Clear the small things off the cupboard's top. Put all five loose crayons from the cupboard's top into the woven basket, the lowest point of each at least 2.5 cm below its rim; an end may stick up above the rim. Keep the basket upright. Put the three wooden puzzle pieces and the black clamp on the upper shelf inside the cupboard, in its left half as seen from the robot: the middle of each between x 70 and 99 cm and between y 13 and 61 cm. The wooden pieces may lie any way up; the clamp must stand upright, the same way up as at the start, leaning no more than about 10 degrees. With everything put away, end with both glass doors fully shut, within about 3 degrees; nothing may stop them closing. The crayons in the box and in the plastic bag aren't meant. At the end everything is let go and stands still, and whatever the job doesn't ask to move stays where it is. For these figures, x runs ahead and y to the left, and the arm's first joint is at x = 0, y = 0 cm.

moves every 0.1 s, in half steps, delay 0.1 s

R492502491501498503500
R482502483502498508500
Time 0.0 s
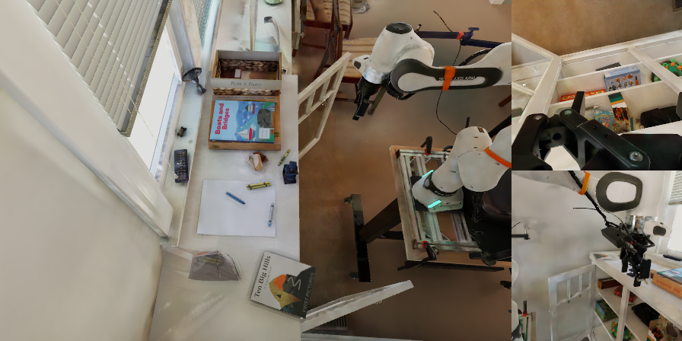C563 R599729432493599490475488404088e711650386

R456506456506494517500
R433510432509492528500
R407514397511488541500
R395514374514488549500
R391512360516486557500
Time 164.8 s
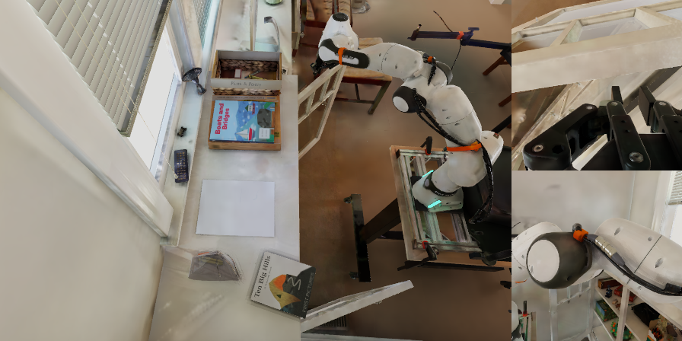C563 R583788545492599509419499441023e652701439

R479516509
R479512509
R479510509
R479510509
R479510509
R479510509
R482510508
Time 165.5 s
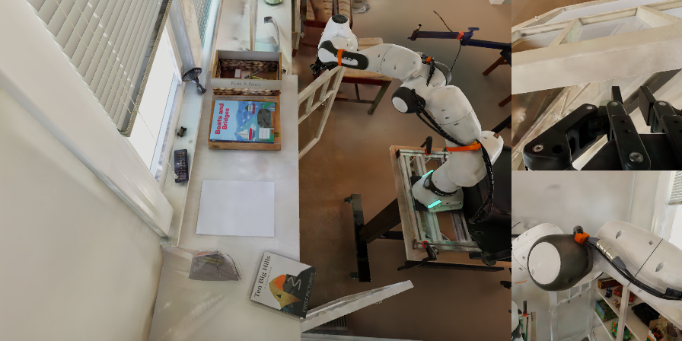C563 R582790545491599510420499440023e652702440

R484506507
R489502507
R494498506
R498496503
hold
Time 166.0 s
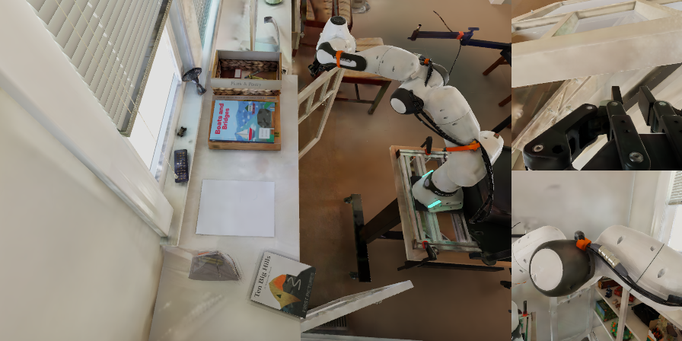C563 R580791547490599511420498440023e652704440

hold
R500500496
R501500494
R501500494
R500500496
R502500497
R502500497
R502500497
R502500497
R502500497
hold
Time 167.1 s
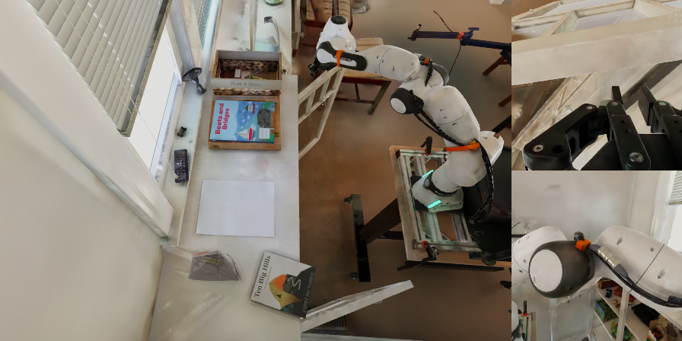C563 R580791546489599510420498440023e652705440

hold
hold
R506500494499500497478
R510500490499500497478
R516500484499502497480
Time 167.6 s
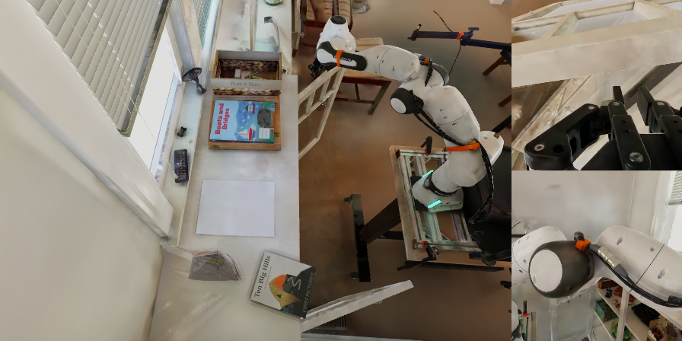C563 R580791546490599510420498440011e652704440

R524502477499502497490
R531502469498502495500
R534498464
R534494464500502496500
R535494462
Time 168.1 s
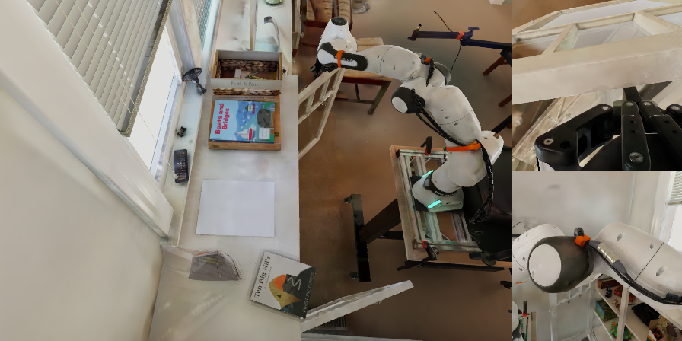C563 R583792543492599507420497440000e652701439

R539494460500504496500
R544496456499504493500
R557496440494506490500
R564496428492508486500
R575494405486510485500
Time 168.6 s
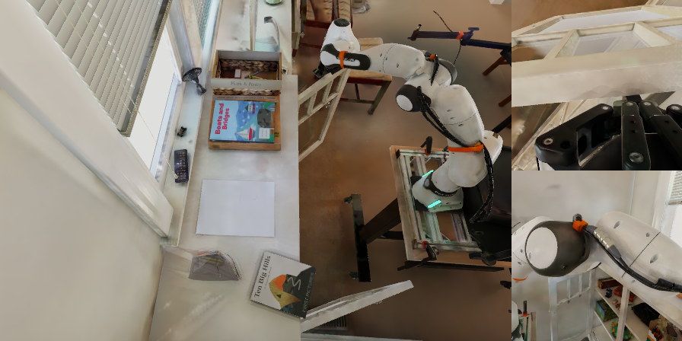C563 R588792537494600504419498441000e653694435

R585494383479512481500
R590492358472512484500
R588492341467512486500
R577490328465510492500
R565488321464508498500
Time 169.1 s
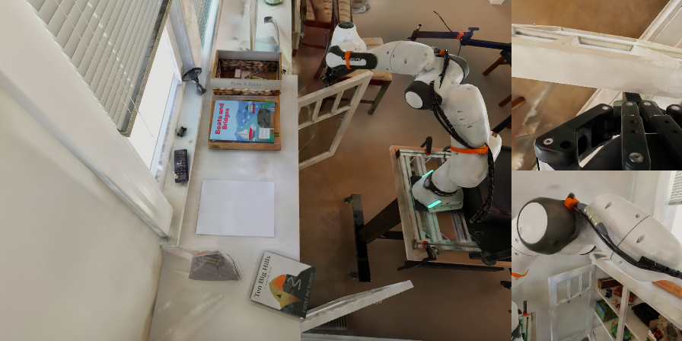C563 R599792519501599489417495444000e656684429

R548488318473506508500
R535488317482504515500
R519488317494498519500
R506488319502494522500
R490488322510492522500
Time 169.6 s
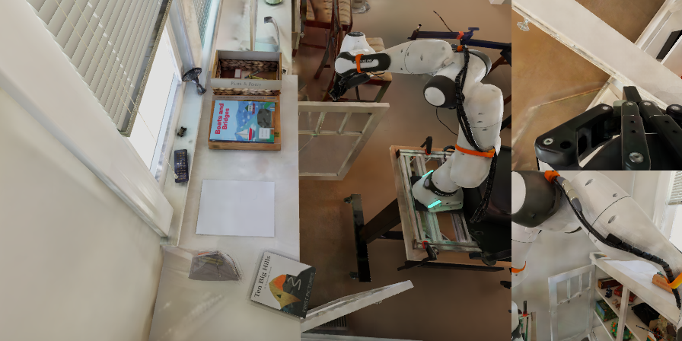C563 R602792492495597476418482446000e663671419

R480488325515490522500
R468488333521488523500
R462488340526486524500
R457490356540480527500
R454490370550474529500
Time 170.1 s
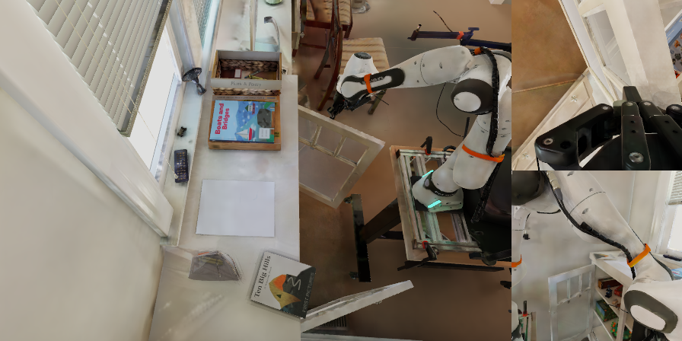C563 R592792466483598487426479437000e670660405

R447490383559468529500
R442490391562464528500
R432488401562458528500
R419488408559456529500
R405488421552456530500
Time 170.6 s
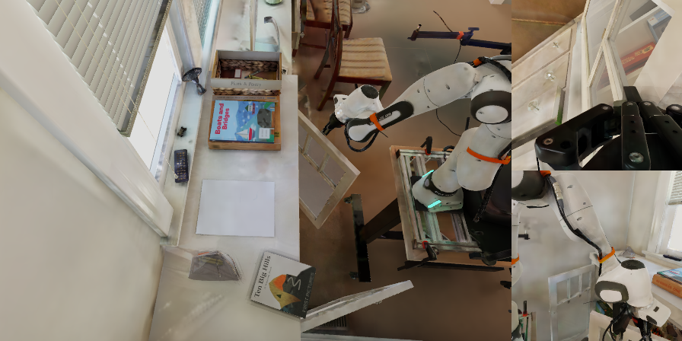C563 R578792448466593516446495416000e670658395

R391490429549456530500
R390496447541462533500
R391498461536466534500
R404500478530470533500
R416498487523474532500
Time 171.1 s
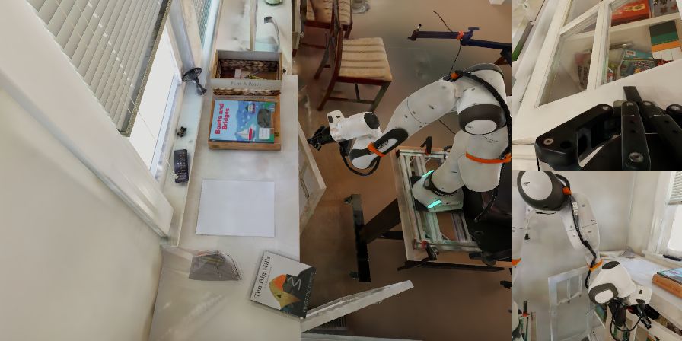C563 R560791437445579527467510406000e659663392

R432498491517480526500
R442498492512484523500
R447494493509486521500
R448492491509488521500
R453492489506490517500
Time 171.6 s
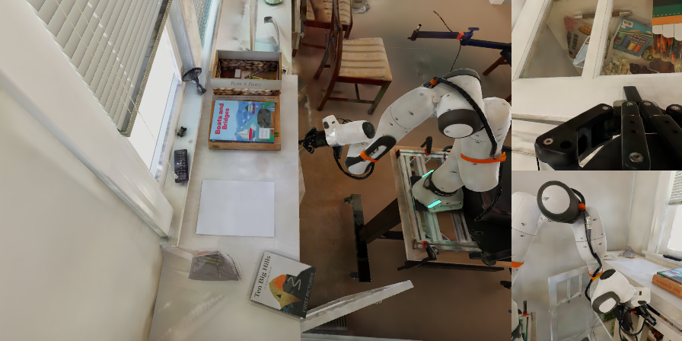C563 R550791437434570529474515405000e651669394

R459492488505490516500
R463492488504490514500
R466490487504490514500
R469490489503492511500
R472490489503492511500
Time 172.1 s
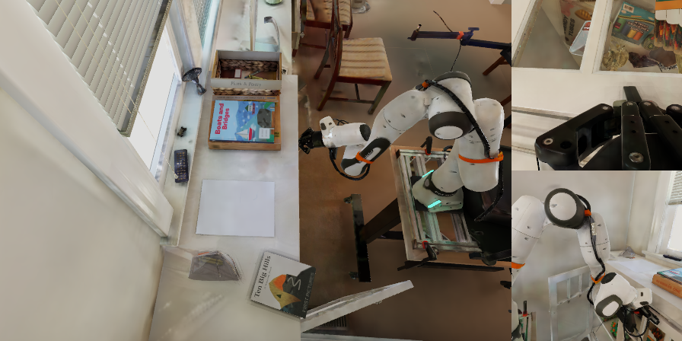C563 R546792437431566529475516404000e647673395

R477490487501492510500
R482490487501492510500
R487490486502492508500
R491490488501494507500
R492490486501494507500
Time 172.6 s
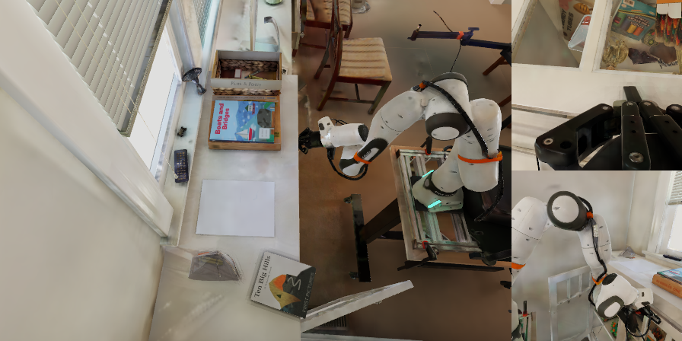C563 R544792438430565529476517404000e646674395

R492490486501494507500
R494492487501496507500
R496494491
R498498495
hold
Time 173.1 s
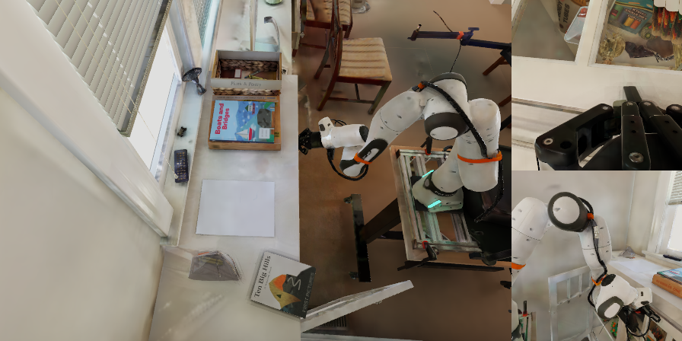C563 R543790436427562528478517404000e645675396

hold
hold
hold
R513496498
R523494492
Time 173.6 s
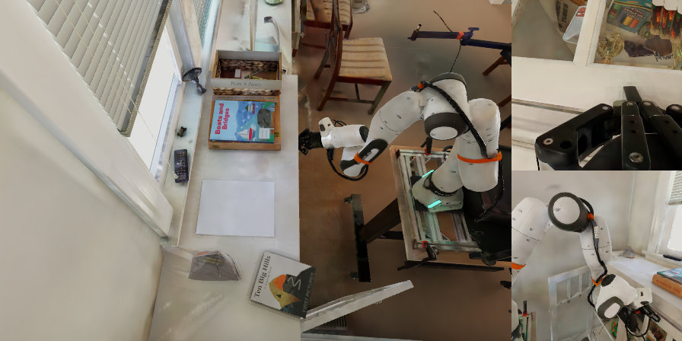C563 R543790436427562528478516404000e646674395

R542488466499496497500
R561484441498494495500
R565482394493486489500
R563480356491478483500
R556480329490472478500
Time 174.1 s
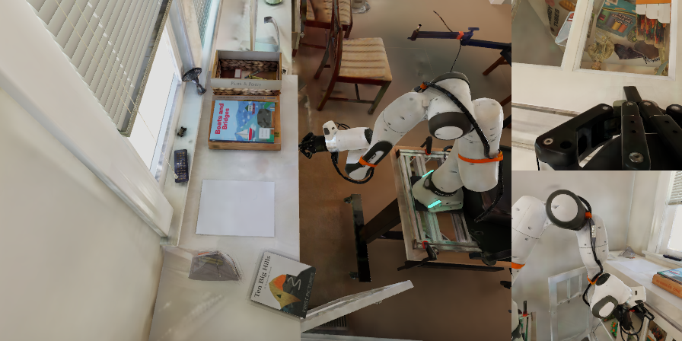C563 R548790425426564522483514402000e649671393

R554484319489470475500
R554488319490470473500
R554490324490470473500
R554492328491470472500
R553494330491470472500
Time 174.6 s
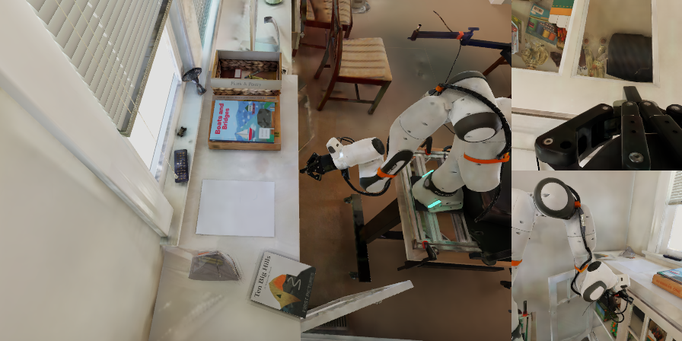C563 R552789390432573502505507400000e657664387

R554492333492470473500
R554492335491472474500
R558490337491472474500
R560488341491472474500
R560486350497472473500
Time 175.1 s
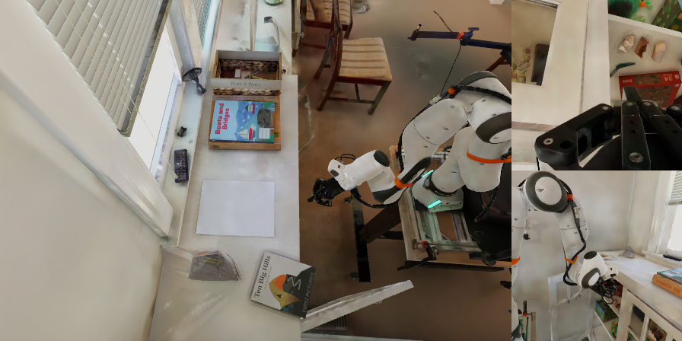C563 R560788355444581482527497404000e664660383

R555482359502474476500
R550478363511476476500
R550478358518476476500
R557474355524474474500
R560470354524474474500
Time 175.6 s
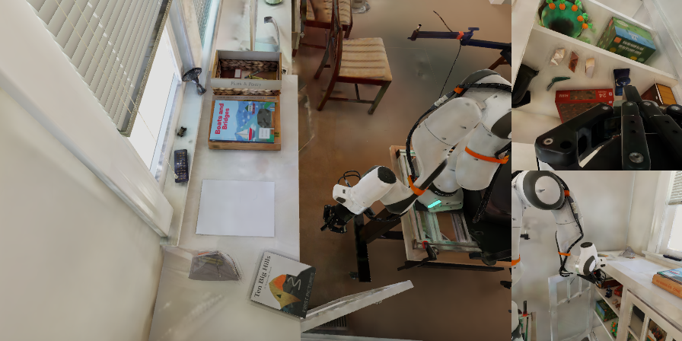C563 R570786325460588474545494411000e668657383

R562466358524476474500
R564466359524474474500
R567466358524474474500
R568466352522472473500
R572468345520472472500
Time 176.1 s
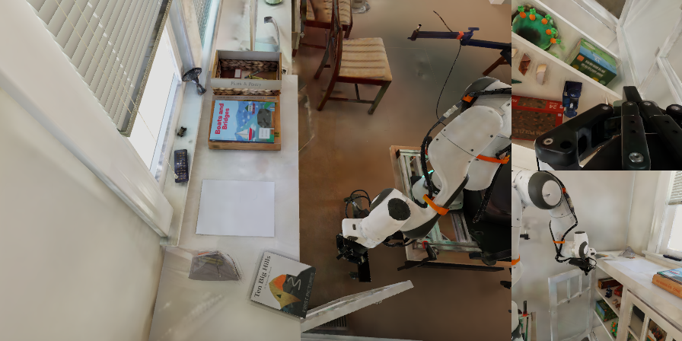C563 R582779297476595482560500420000e668657376

R573470339519474471500
R572474336520474470500
R572476336520472470500
R564496346520472470500
R559516356520474470500
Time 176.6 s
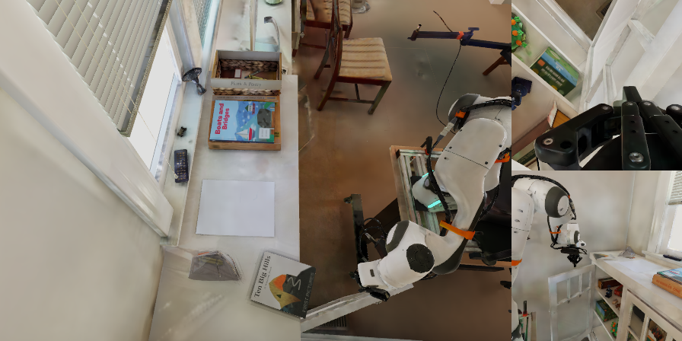C563 R595772268492599490573499432000e660663369

R542560390516482477500
R529596420510490483500
R519604454507496488500
R514594476508498491500
R510566483505500496500
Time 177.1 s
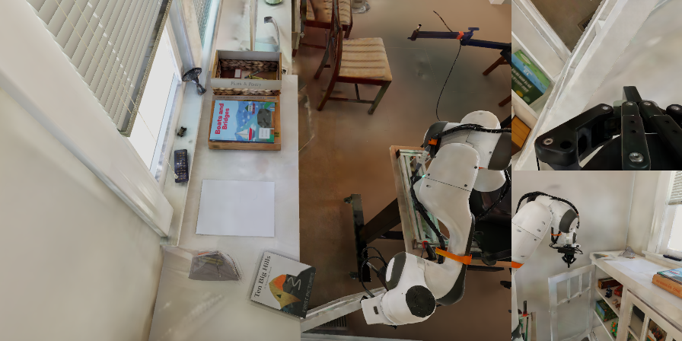C563 R600784255502600495578495438000e649674360

R507542483
R511524485
R512514486
R511510488
R512508491
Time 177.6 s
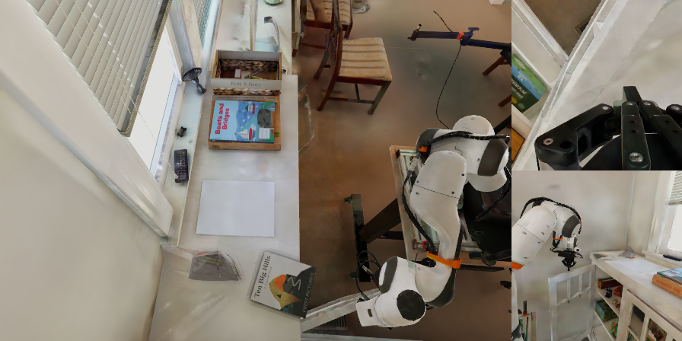C563 R600789254502600495578495438000e646678358

R512508491
R511508493
R511508493
R511506493
R508504493
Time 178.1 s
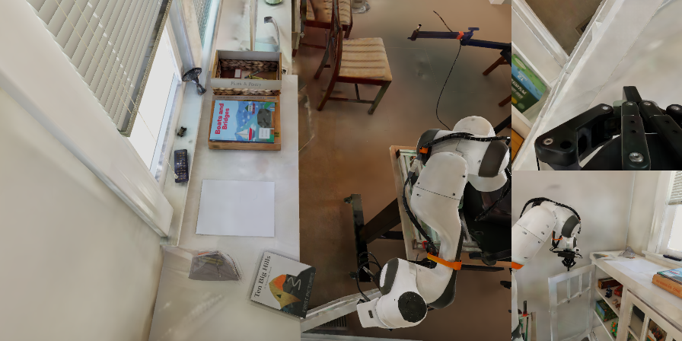C563 R601790253502600496578496438000e646678357

R504500498
hold
hold
hold
R502498504
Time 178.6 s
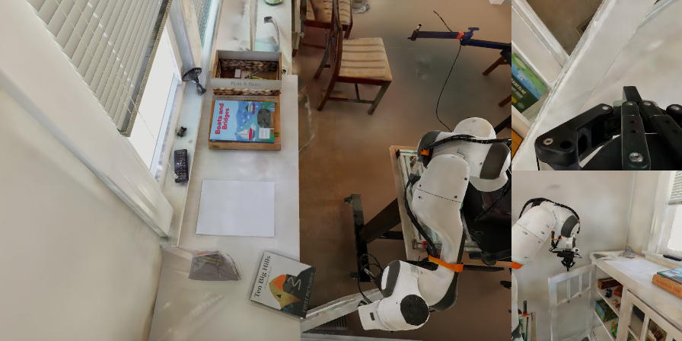C563 R601790252501600496578497438000e646678356

R503498502
R503498502
R503498502
R503498502
R503498502
R503498502
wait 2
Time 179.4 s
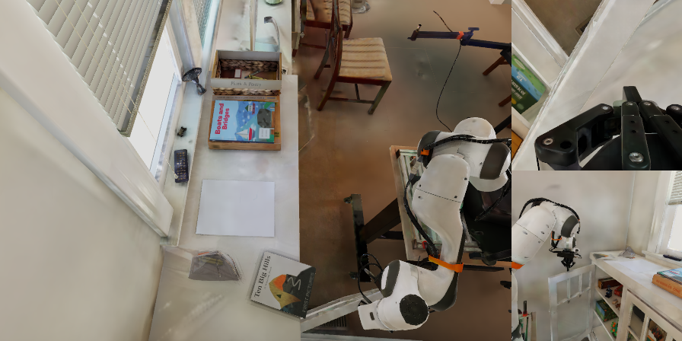C563 R601790252502600495578496437000e646678356

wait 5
R500500509
R497502517
R494504527503502499500
R494504535
R493504540503504499500
R494504543
R494502543503504502500
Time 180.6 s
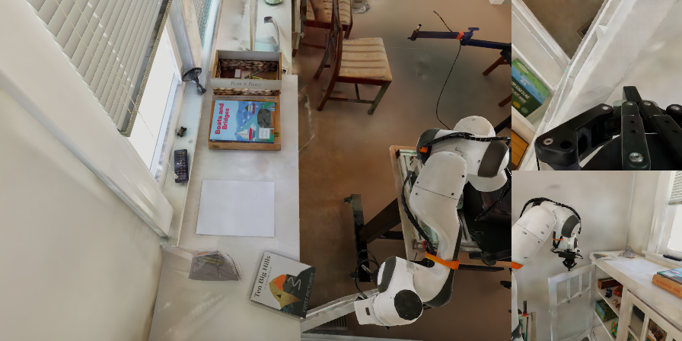C563 R599791257503600496576495435000e646678358

R495502541
R492502546504506505500
R490502550503508506500
R482502564502514513500
R474502575501520519500
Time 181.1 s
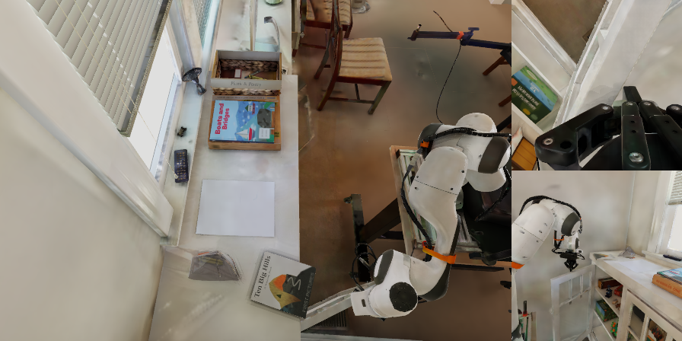C563 R597791263502600498575497433000e648675361

R457502595503530527500
R447502615505536535500
R430500628512540548500
R420498634516542557500
R410496631519542559500
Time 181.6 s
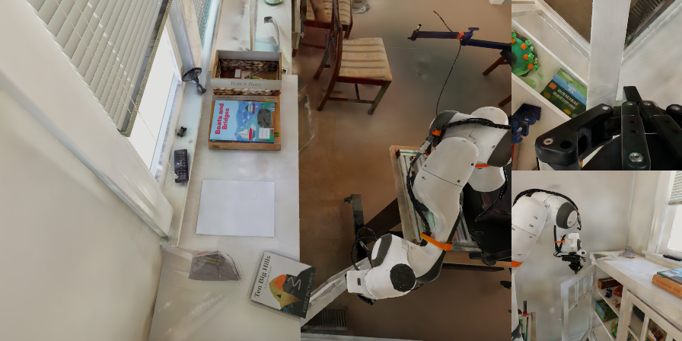C563 R586792280484599503559512420000e653669364

R407494620518542558500
R398490603512542555500
R391490587508540555500
R383492572501538556500
R376494561496536555500
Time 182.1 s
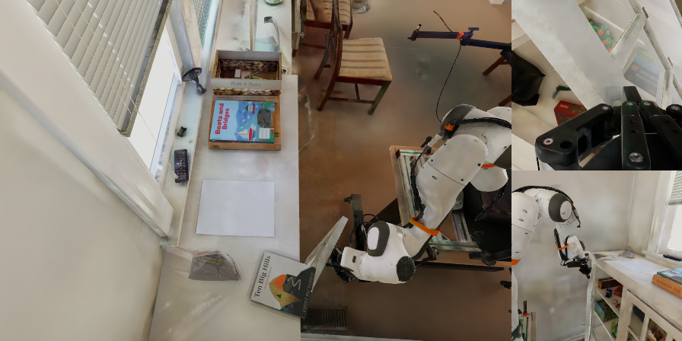C563 R567791302457588522528536411000e657667363

R377496543493528553500
R379502528489522551500
R395508512490516545500
R411514498489512540500
R431516488492506530500
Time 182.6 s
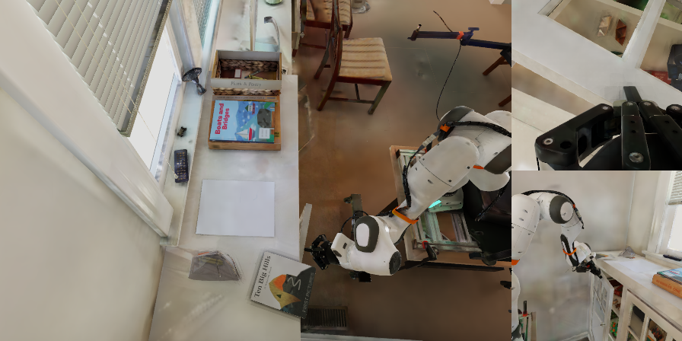C563 R547789313437573528502537407000e654669361

R445514483493504524500
R451512481495502520500
R452512484495500520500
R456512484496500519500
R463514484496500516500
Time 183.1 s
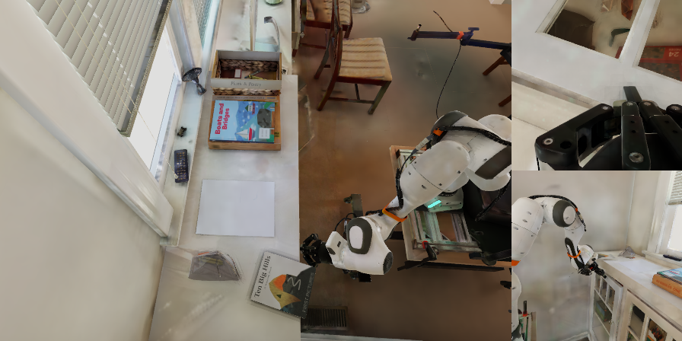C563 R539789314431567528495534406000e651672360

R469514482498498512500
R470514480499498511500
R472514480499498511500
R474514481499498511500
R479514481500496509500
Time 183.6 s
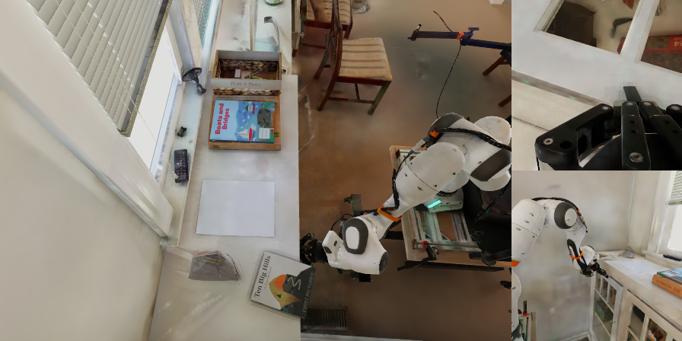C563 R535789314429564528492532406000e649674359

R483514481501496507500
R489514480499496506500
R490514481499496506500
R493514480499496506500
R493514480500496504500
